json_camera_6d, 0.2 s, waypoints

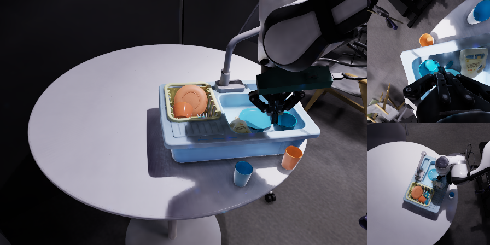R 234 -11 643, 17 76 63, -98 7 18, 5. Camera 502, 3 -76 -65
{"arm": {"position": [0.234, -0.011, 0.643], "rotation": [-0.093, 0.652, -0.753, -0.981, 0.068, 0.180], "gripper": 0.005}}

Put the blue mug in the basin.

{"arm": {"position": [0.233, -0.002, 0.646], "rotation": [-0.094, 0.645, -0.759, -0.984, 0.056, 0.170], "gripper": 0.000}}
